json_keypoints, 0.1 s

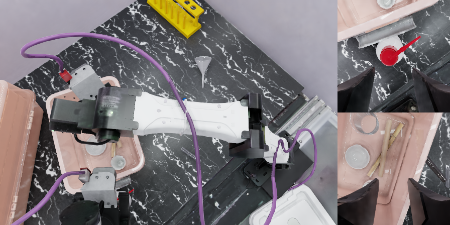R 381 5 186, 56 -9 -83, -9 -99 4, 44. L 200 140 181, 42 -35 -84, -65 -76 -1, 58. Camera 152 6 776, 23 -20 -95, -66 -76 1
{"right": {"points": [314.7, 14.9, 285.5, 384.3, 36.1, 185.0, 378.5, -27.1, 187.7]}, "left": {"points": [150.0, 181.6, 281.6, 175.2, 110.4, 180.5, 225.5, 169.9, 181.2]}}

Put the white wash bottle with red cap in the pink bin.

{"right": {"points": [302.3, -25.9, 311.4, 366.2, 1.8, 208.7, 363.7, -61.6, 209.6]}, "left": {"points": [160.1, 178.7, 273.4, 187.5, 105.7, 174.1, 237.5, 166.2, 174.5]}}
